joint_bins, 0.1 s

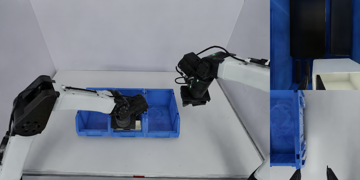R joints 33 96 84 -65 8 32, 310 -227 175, 25 1 -97, 1 -100 0, 39. L joints -58 123 90 -45 -21 -57, 287 50 50, 40 3 -92, 1 -100 -3, 14. Camera -179 -6 675, 76 1 -66, 2 -100 0

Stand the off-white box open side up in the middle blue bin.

128 128 128 128 128 128 107 126 122 137 111 128 125 37
